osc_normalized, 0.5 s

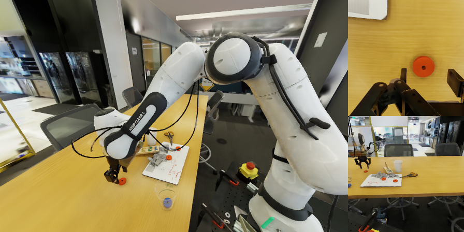R 570 311 45, 0 0 -100, -47 88 0, 58. Camera 106 448 565, 60 -68 -43, -75 -66 0

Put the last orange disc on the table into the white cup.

[0.000, -0.003, -0.137, 0.000, 0.000, 0.000, -0.40]
